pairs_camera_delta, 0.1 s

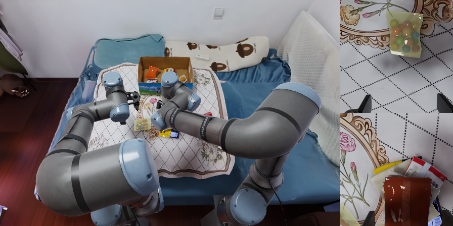R 1 19 1074, 1 53 85, 90 37 -24, 88. L -246 17 1028, -6 48 87, 19 87 -46, 87. Camera 988, -1 -56 -83

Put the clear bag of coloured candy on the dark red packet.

R: position x=+6 y=-24 z=-42 rotation rx=+0.4 ry=+0.0 rz=+0.0 grip=-1 | L: grip=+1
